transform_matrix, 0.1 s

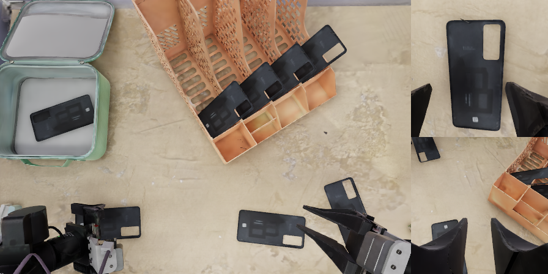R 223 -154 231, 36 90 -25, 93 -35 10, 28. L 176 253 43, 17 -54 -83, -99 -7 -15, 88. Camera 299 1 713, 13 2 -99, -1 -100 -2
right matrix: -0.002 0.931 0.364 0.223 0.267 -0.350 0.898 -0.154 0.964 0.099 -0.248 0.231; gripper: 0.028
left matrix: -0.027 -0.986 0.167 0.176 -0.841 -0.068 -0.537 0.253 0.540 -0.155 -0.827 0.043; gripper: 0.088

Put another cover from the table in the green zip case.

left matrix: -0.041 -0.986 0.160 0.175 -0.826 -0.057 -0.561 0.249 0.562 -0.155 -0.812 0.042
